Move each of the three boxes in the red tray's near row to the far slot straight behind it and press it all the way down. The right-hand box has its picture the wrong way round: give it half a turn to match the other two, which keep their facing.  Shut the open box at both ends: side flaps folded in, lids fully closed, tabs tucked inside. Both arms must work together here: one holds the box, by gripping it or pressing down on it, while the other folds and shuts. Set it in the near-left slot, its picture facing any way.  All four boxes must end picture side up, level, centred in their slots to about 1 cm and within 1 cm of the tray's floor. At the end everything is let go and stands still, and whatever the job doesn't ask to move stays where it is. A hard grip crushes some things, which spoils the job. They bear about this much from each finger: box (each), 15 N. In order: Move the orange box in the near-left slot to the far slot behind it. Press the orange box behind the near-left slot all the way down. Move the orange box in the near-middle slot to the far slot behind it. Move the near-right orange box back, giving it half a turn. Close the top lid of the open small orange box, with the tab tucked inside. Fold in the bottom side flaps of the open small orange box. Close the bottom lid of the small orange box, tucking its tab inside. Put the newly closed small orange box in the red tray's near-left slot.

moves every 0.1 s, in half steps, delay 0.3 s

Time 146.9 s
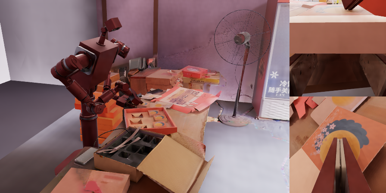C519 R496692751559567545532532411000e412668664 L482703759590526465463500407045e412659852

L472498510
L472498510
L476500509
L483488506
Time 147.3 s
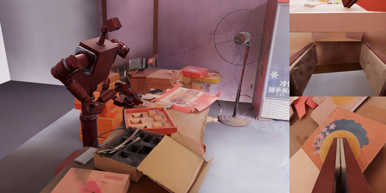C519 R496692751559567545532532411000e412668664 L477702762590526465463500407045e410657854

L491476503
L494480502e502498506
L502480499e506502504
L508476499
